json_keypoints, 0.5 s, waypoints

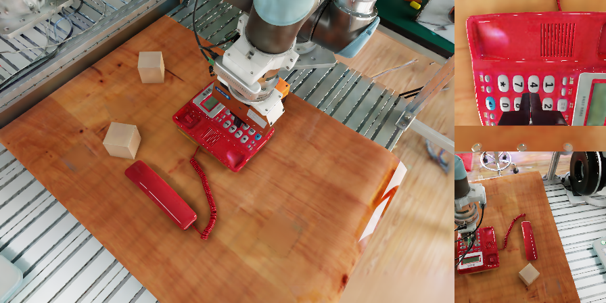R 382 81 65, 0 -15 -99, -2 -99 15, 0. Camera 731 300 653, -40 -28 -87, -62 78 3
{"arm": {"points": [382.4, 99.8, 183.3, 382.4, 91.2, 63.2, 381.9, 71.4, 66.3]}}

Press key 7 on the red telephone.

{"arm": {"points": [393.8, 113.9, 177.8, 393.8, 105.2, 57.7, 393.3, 85.5, 60.8]}}
